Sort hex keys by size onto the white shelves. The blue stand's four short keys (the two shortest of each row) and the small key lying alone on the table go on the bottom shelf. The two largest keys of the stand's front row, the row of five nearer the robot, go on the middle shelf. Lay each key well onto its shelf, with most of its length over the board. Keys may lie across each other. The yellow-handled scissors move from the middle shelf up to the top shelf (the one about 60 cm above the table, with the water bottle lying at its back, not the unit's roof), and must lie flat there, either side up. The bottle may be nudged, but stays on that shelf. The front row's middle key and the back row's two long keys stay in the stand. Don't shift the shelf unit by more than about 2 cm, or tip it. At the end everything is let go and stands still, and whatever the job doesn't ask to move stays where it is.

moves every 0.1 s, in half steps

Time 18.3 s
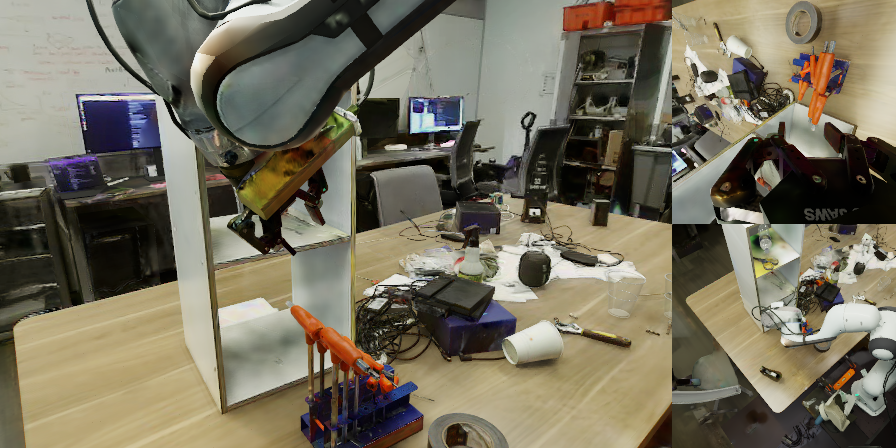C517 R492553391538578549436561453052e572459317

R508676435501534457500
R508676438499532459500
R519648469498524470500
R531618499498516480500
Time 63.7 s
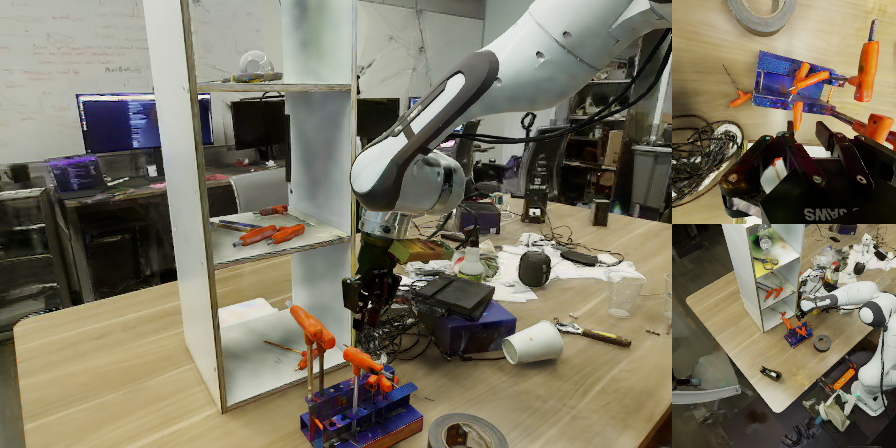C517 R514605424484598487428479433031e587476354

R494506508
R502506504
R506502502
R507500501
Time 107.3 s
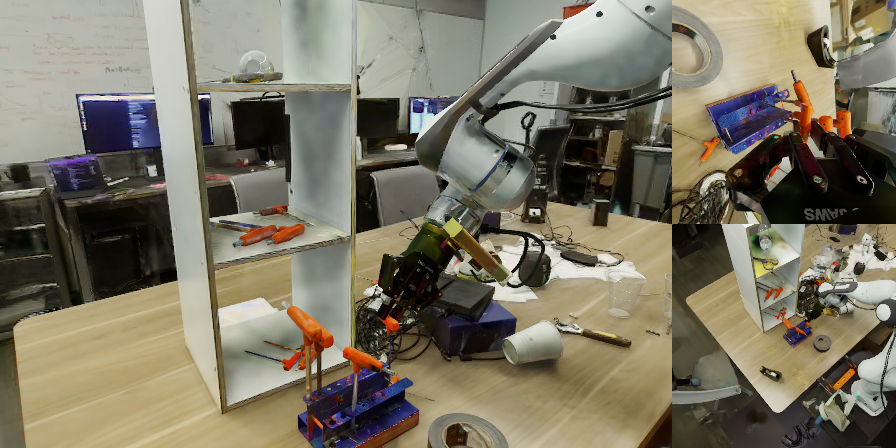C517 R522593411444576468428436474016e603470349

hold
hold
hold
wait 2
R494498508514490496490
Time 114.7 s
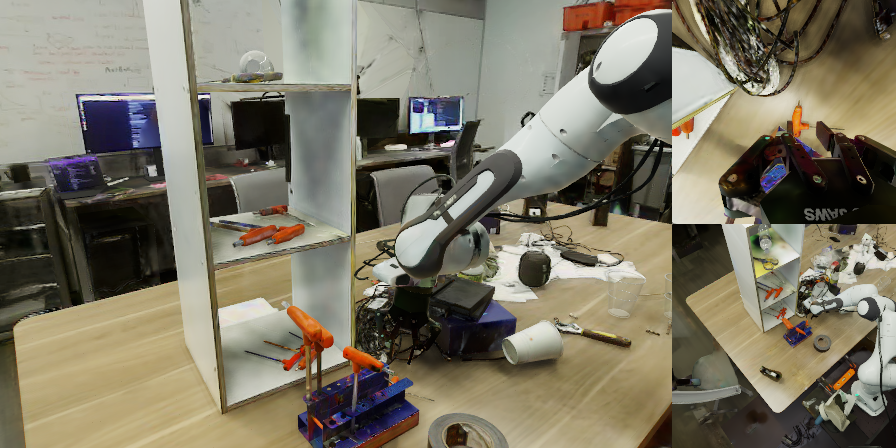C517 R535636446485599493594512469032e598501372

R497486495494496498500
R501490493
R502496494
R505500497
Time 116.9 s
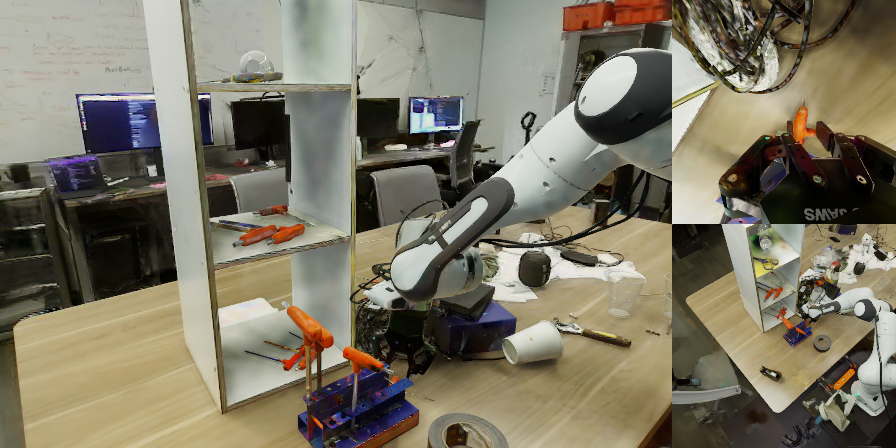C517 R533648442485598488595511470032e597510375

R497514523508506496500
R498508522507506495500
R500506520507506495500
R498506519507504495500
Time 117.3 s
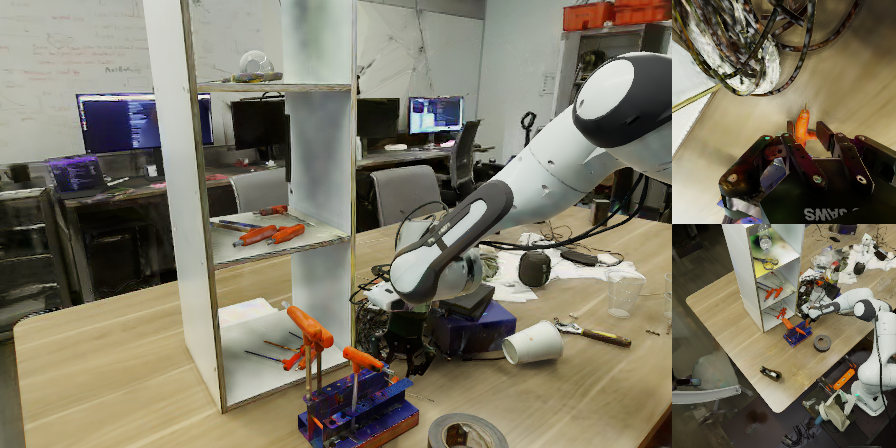C517 R533649442485598489595511470032e596511376

R499506517505504497500
R499506514505504497468
R500504510502502497468
R501502506501502498471
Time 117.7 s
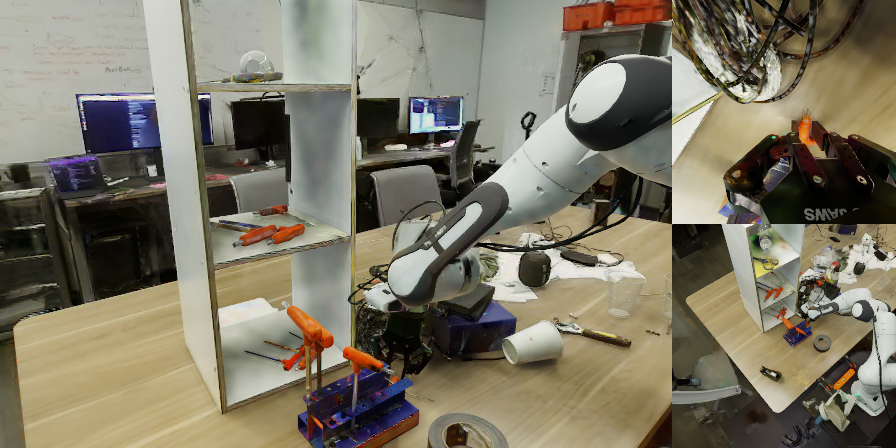C517 R532650444486599491594510469019e595512375

R500502503500500500479
R502502501500500500482
R501502498500500500482
R501502498500500500482
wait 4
R504484501
R508466503
R512430507
R520394510
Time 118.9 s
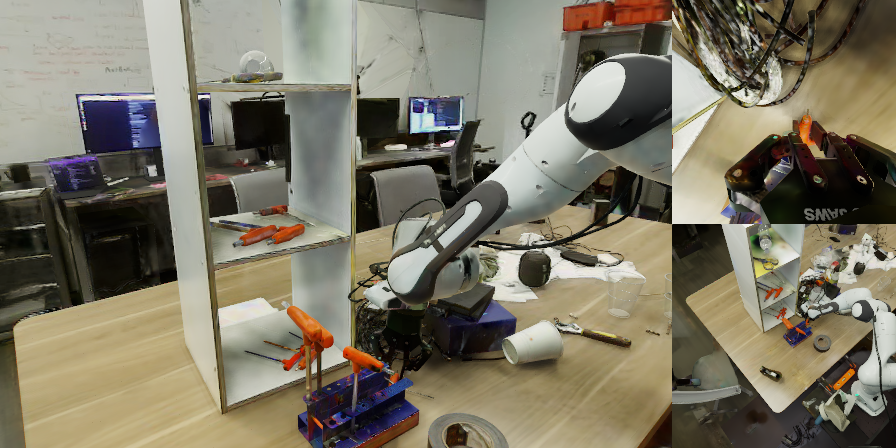C517 R533648447486599493594511468018e595510375

R519382505
R519386492
R515418478493498499490
R509448469492498501490
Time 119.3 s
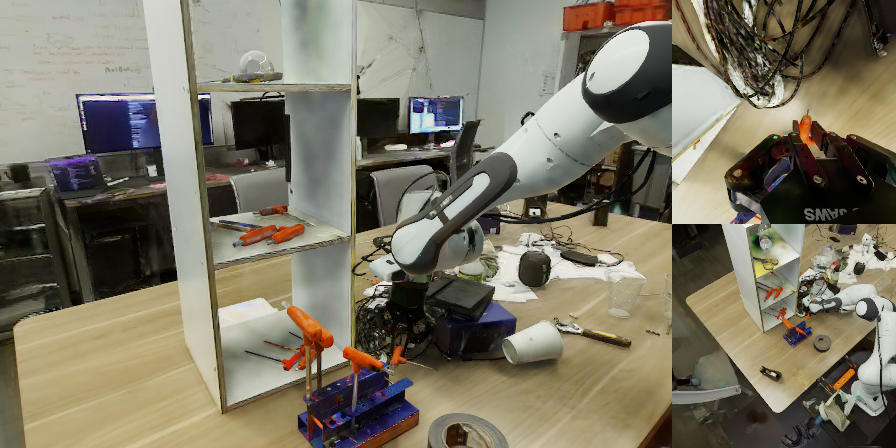C517 R535635451487599496594511468018e597504373

R504468465490498503490
R500478464490498503490
R500476467490498503490
R499474472492498504490
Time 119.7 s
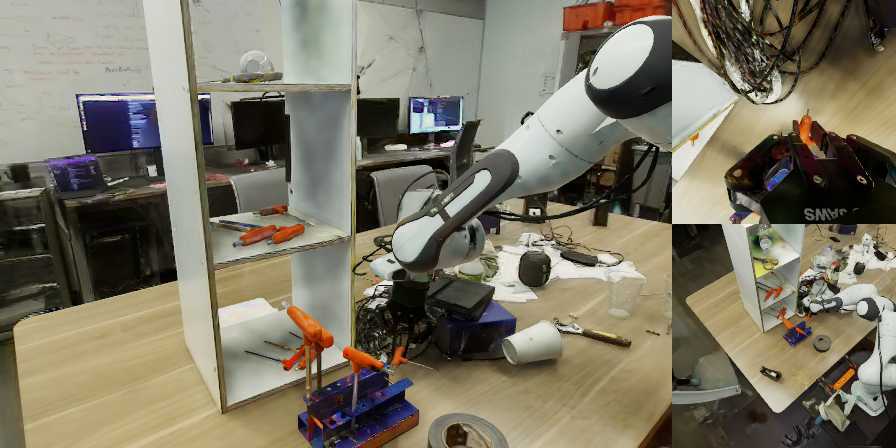C517 R535635449487599494594510468018e597503373

R500474477493498502490
R502480484
R503488490
R501496496
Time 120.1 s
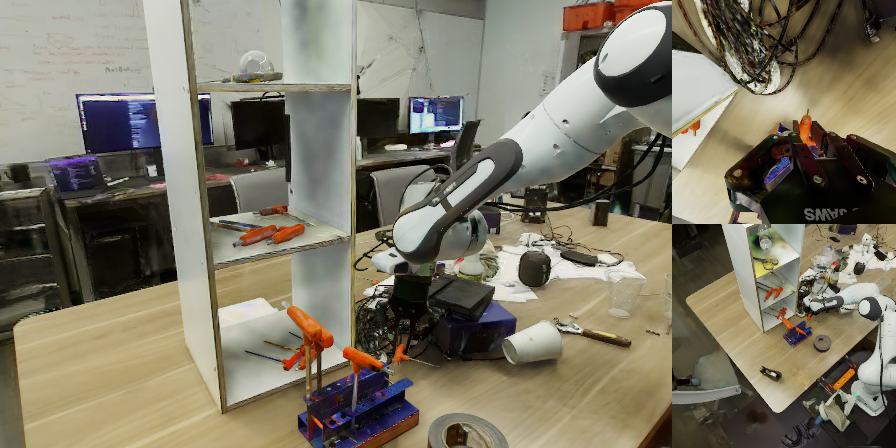C517 R535632447487599491594510468018e598500372

hold
R499506502
R499506504
R499504504
R499504504
R499504504
R499504504
R499504504
R499504504
R499504504
R499504504
R499504504
R499504504
R498504506
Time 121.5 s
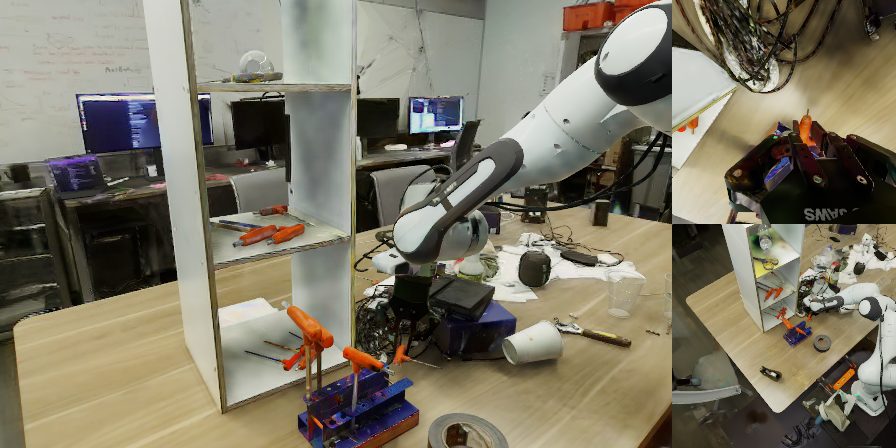C517 R536632446487599491594510468018e598500371

R498502506
R499502504
hold
hold
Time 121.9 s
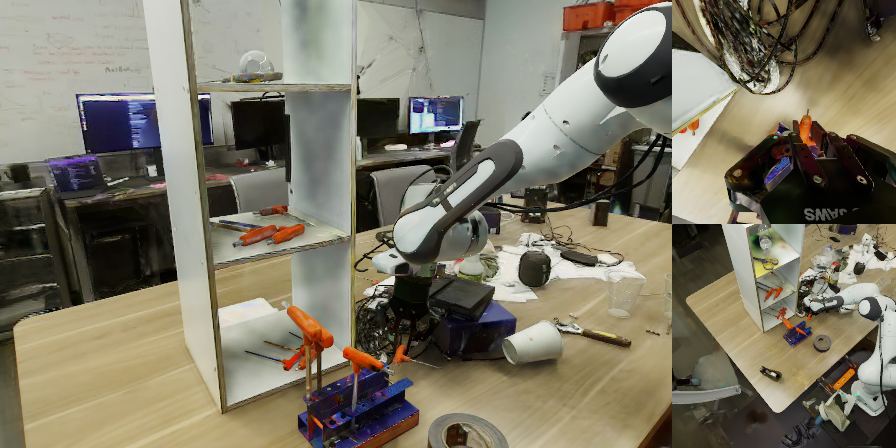C517 R536632447486599491594510468018e598500372

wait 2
R502486501500518500490
R503474502499534502490
R510450503499568502490
R519428502499594502490
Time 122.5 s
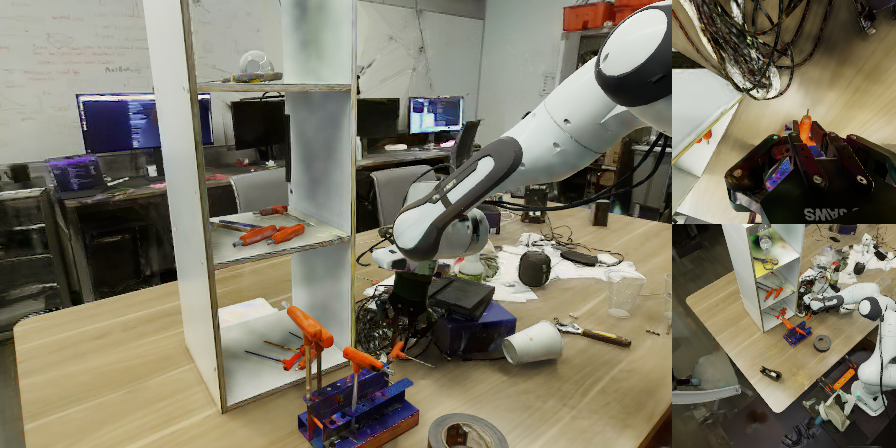C517 R535631448483598492589512456018e599500371

R529410495497610500490
R536400487496616499490
R536402480493618499490
R534408476490620500490
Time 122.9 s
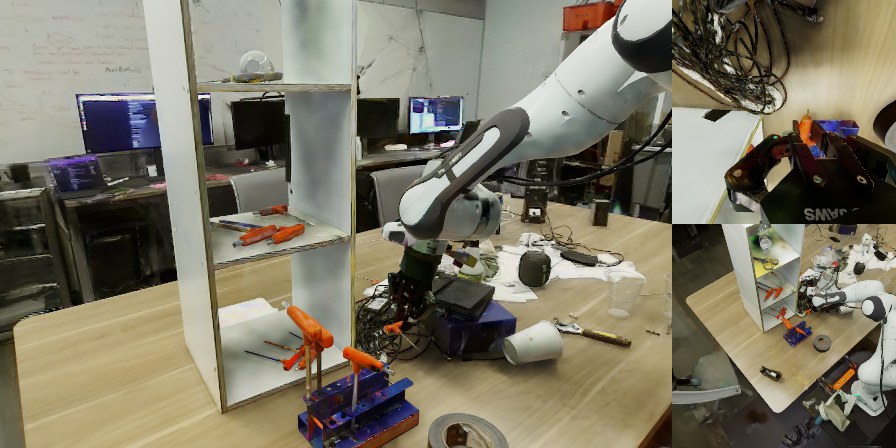C517 R536618451478598501546511412018e598489366

R524426473484618500490
R514442473479618504490
R495466473473614509490
R481484475468612515490
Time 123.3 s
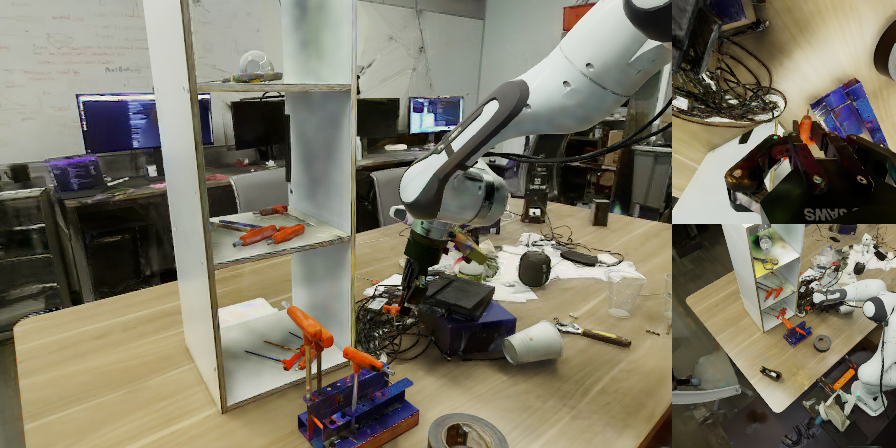C517 R537610450476597503497503400018e597482361

R467506477463610522490
R459520481457610525490
R451530484455608528490
R446538488454608530490
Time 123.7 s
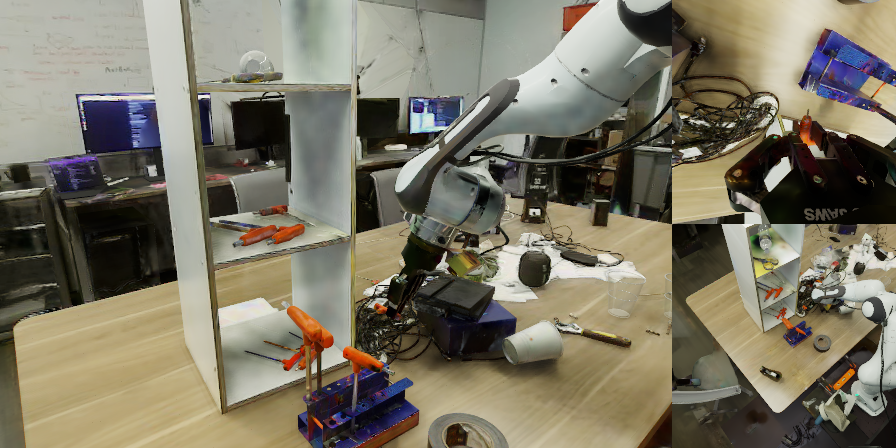C517 R531611448464593500447480418018e596483362

R438540492454606533490
R435538492453606534490
R434536494452606536490
R437534493452606536490
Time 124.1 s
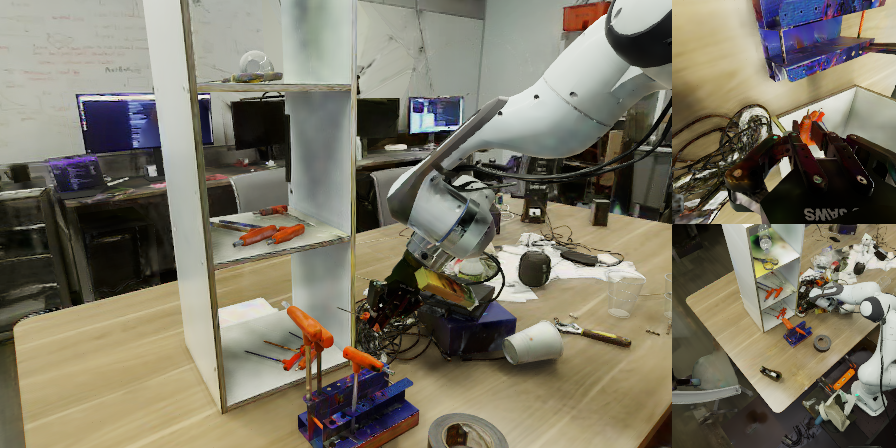C517 R520618448447585504419451469018e596490366

R439532493452606536490
R441532491450606537490
R439532490450602537490
R441532491452600536490
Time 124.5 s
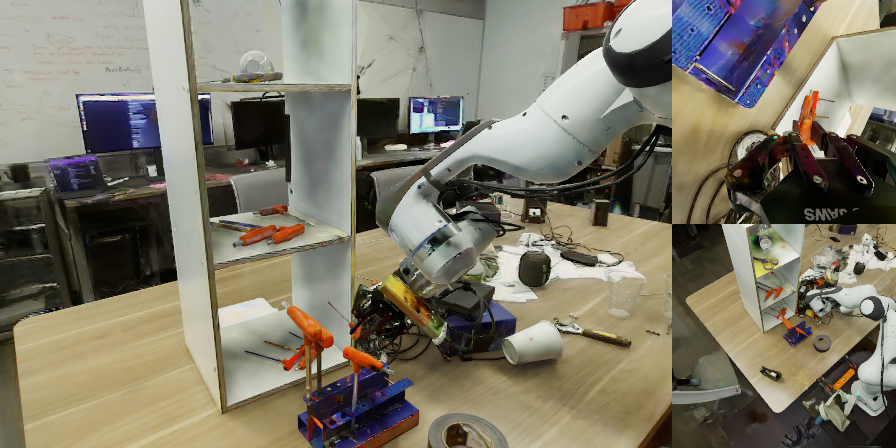C517 R511623447438577517427436524018e598498371

R432530502457588532490
R422528515462576529490
R406528535471556523490
R396528548481542518490
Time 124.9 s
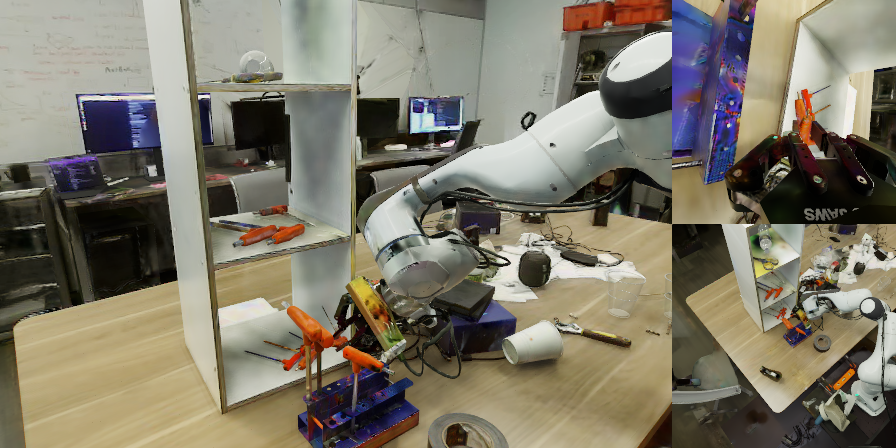C517 R501627447436573525447435554018e600510375

R386528558489526511490
R376526563493518505490
R387530559496512505490
R398528552499508504490
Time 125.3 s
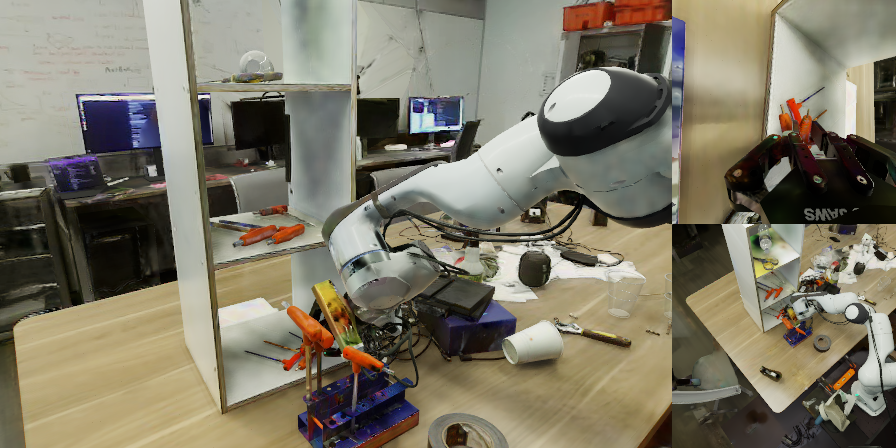C517 R484633455436572528455435562018e582519375

R432528538501506508490
R466534530501504508490
R491528524498504509490
R500516520499502507490
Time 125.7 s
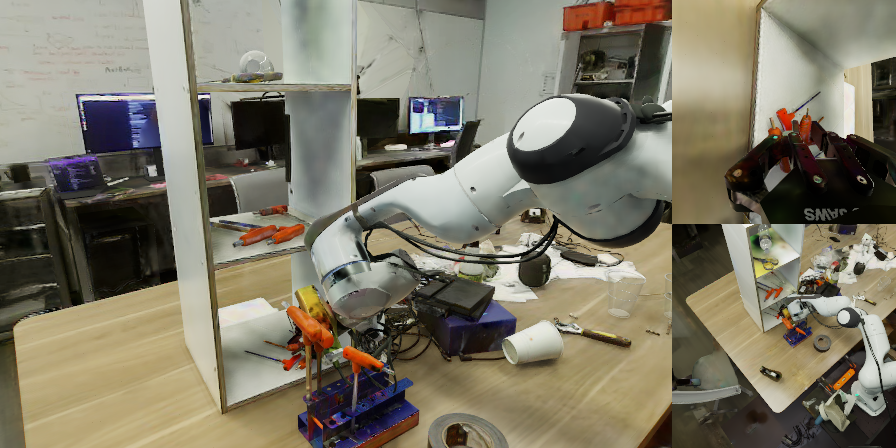C517 R478636458436570530458434562018e575525374

R500512510499500504520
R496506502499498504520
R492500501499498504520
R492494501499498504513
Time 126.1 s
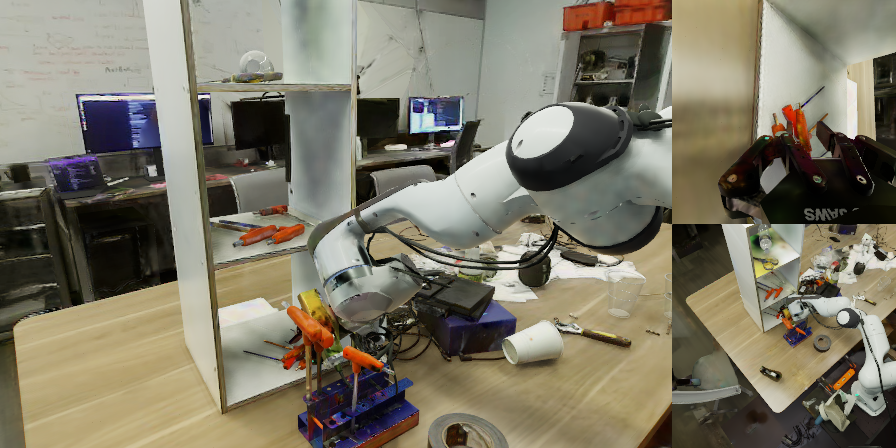C517 R479638459435570531458434562035e575527374

R492494501499498504505
R496496499
hold
hold
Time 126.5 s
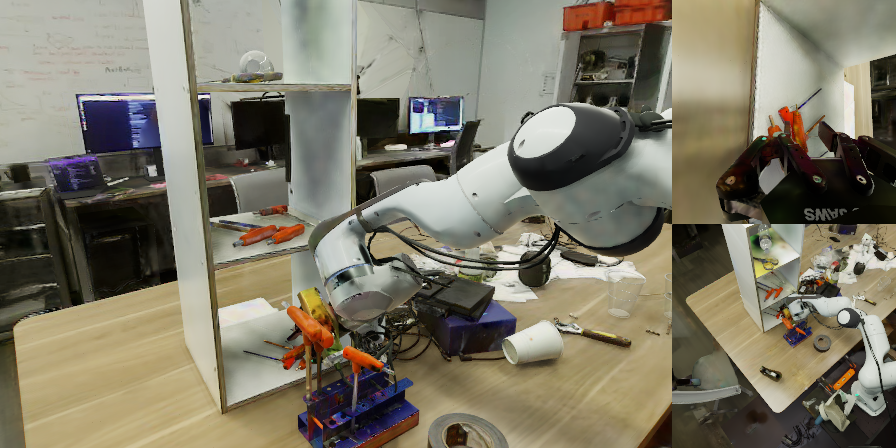C517 R478638459434569530458433562038e576528374

hold
hold
hold
hold
hold
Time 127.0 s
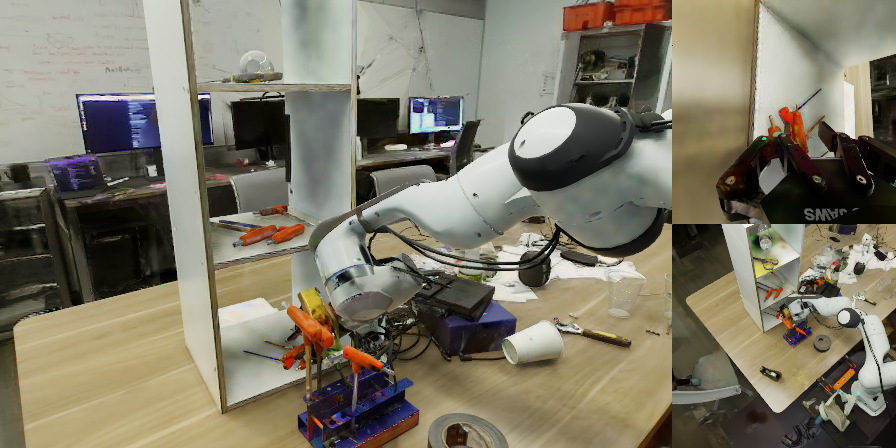C517 R478638459434569530459433562038e576528375

hold
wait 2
R505486497
R511474493
R534460483
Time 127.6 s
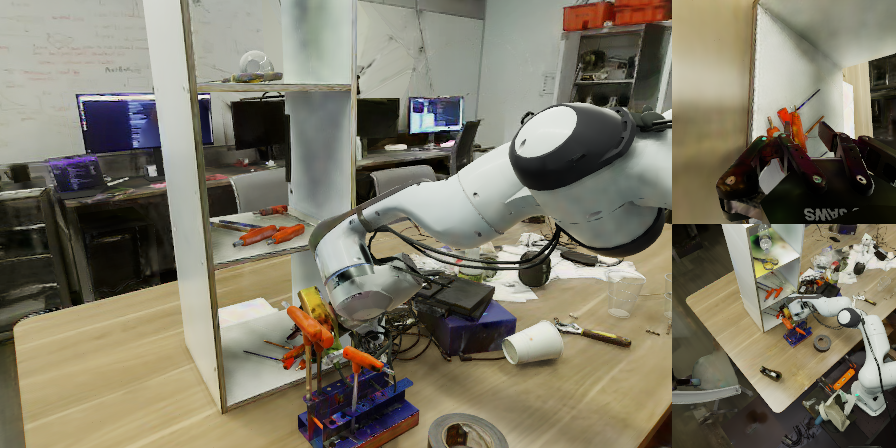C517 R478637459433568530460433563038e577527375

R558450475
R599462461501498493500
R630480447500496490500
R638470438495496483540
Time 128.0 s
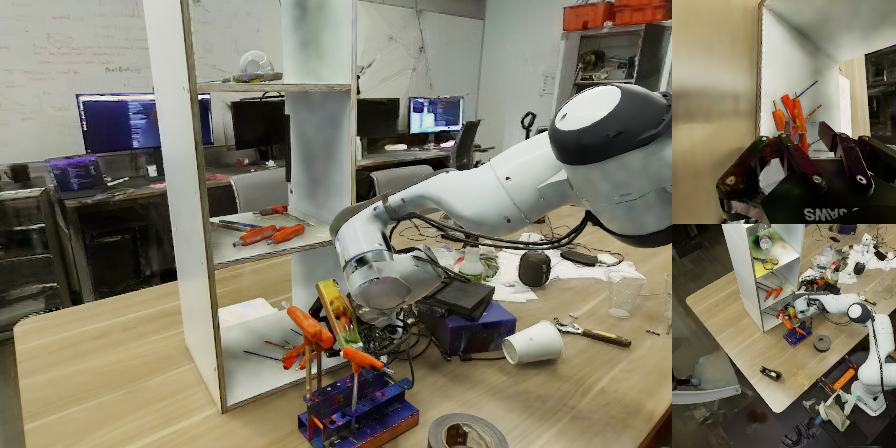C517 R486633457434568531461433563038e587524377

R630452432490496477540
R603414434488496467537
R567410444491496470529
R561374451490500461521
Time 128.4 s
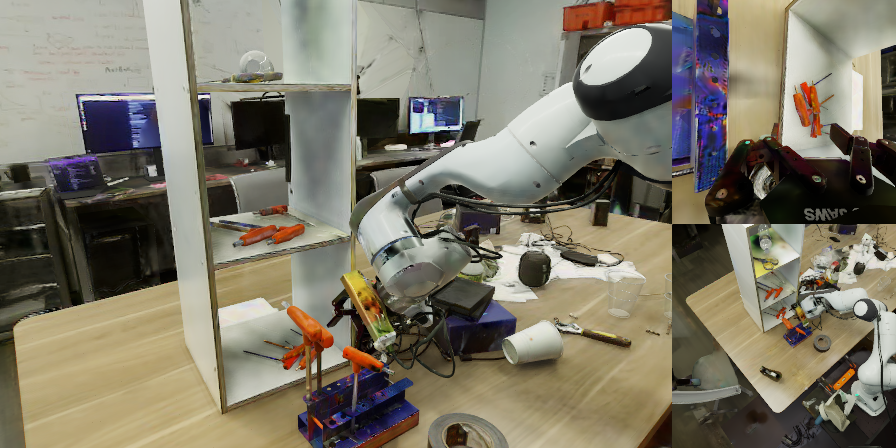C517 R501627450440576525453441565069e590505372

R552370460490502464513
R557376463489502466505
R549406470491504475500
R543442475494504485500
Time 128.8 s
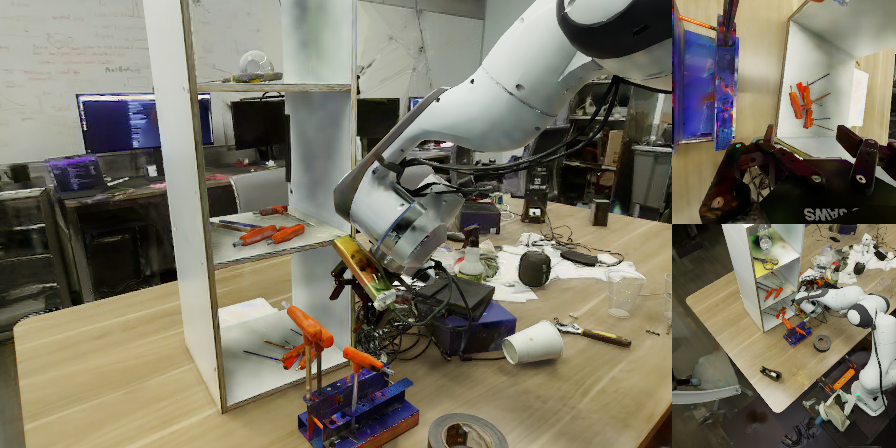C517 R505611447451584522445451568078e578485359

R535474482496504492500
R530492488497502495500
R522496492
R514492496
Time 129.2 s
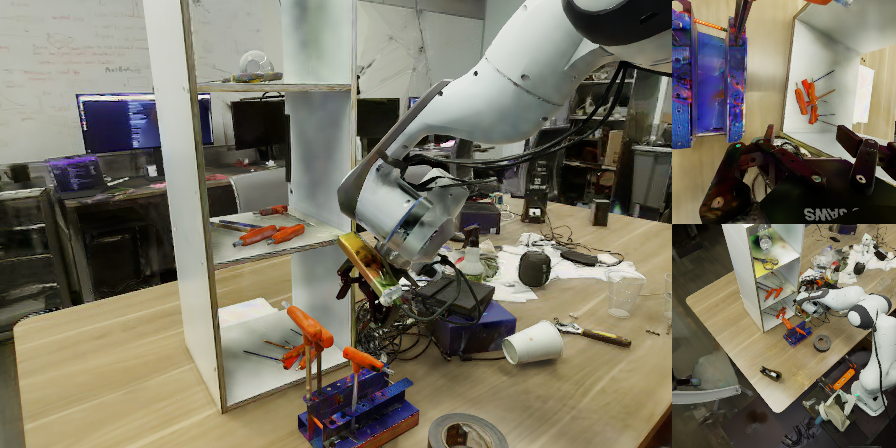C517 R508611446453586521445453569078e577482357

R505486497
R501486496
R500488497
R500494497
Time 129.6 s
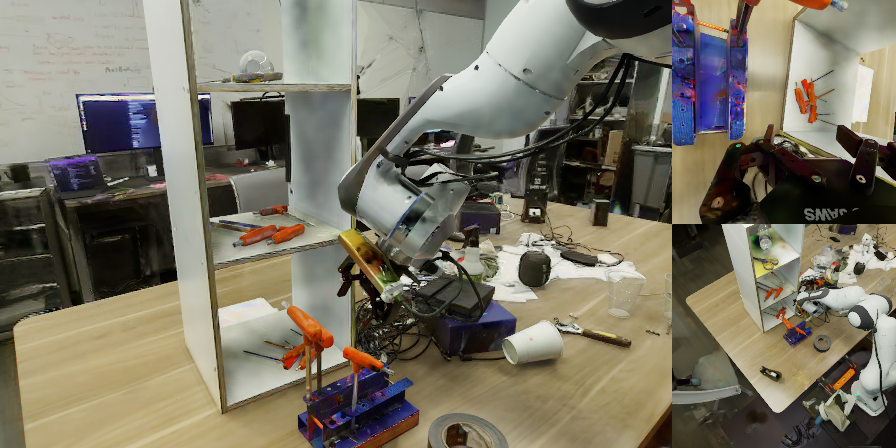C517 R508609445454586521444454569078e577481355

hold
R502504501
R500504503
R500504503
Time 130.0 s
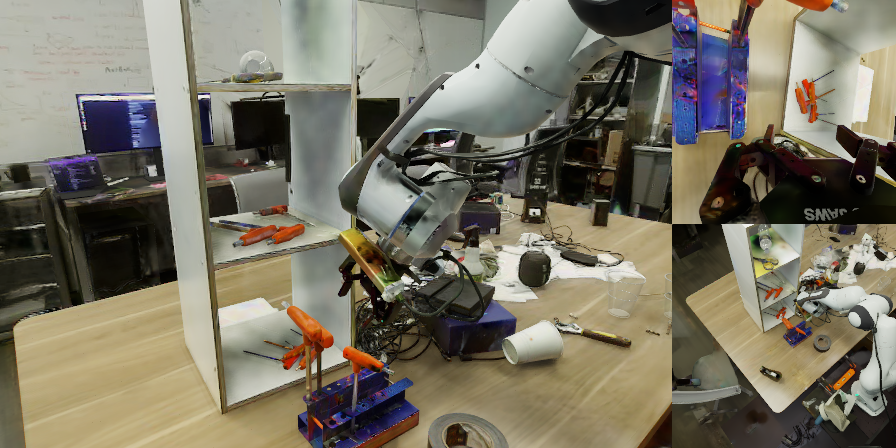C517 R509609445454586520444454569078e577480355

R498504503
R498504503
R498502503
R498502503
R498502503
R498502503
R498502503
R498502503
R498502503
R498502503
R498502503
R498502503
R498502503
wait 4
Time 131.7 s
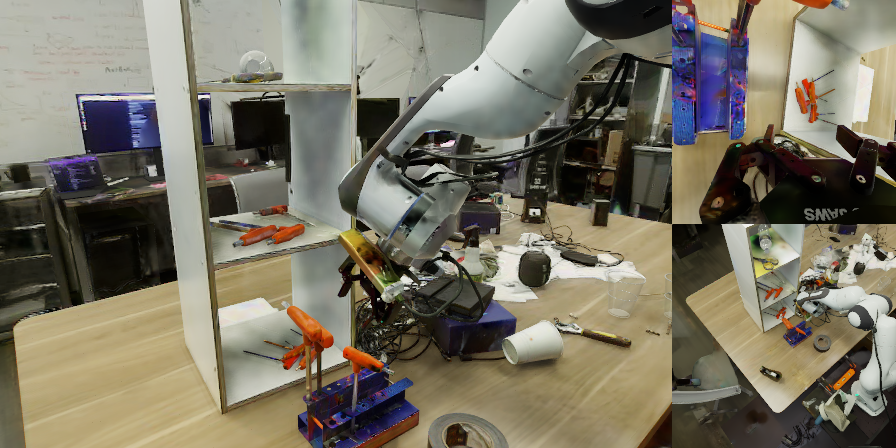C517 R509609445454586520445454569078e577481355

hold
hold
hold
hold
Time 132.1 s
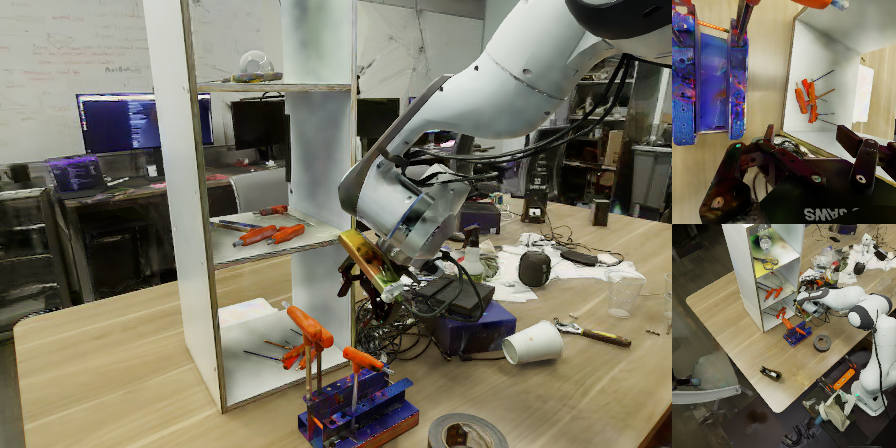C517 R509609445454586520445454569078e577481355

done
